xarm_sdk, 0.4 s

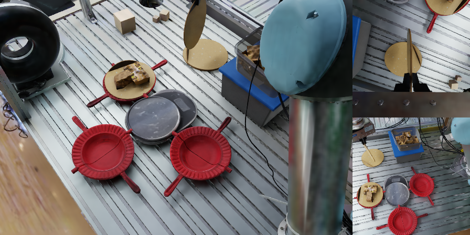R 686 -151 235, 0 0 -100, 92 38 0, 3. Camera 141 399 729, 44 -39 -81, -65 -76 2
arm.set_servo_cartesian([686.4, -150.7, 235.4, 179.9, 0.3, 112.4])
arm.set_gripper_position(20)

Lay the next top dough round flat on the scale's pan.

arm.set_servo_cartesian([678.7, 23.2, 235.1, 180.0, 0.2, 103.2])
arm.set_gripper_position(0)
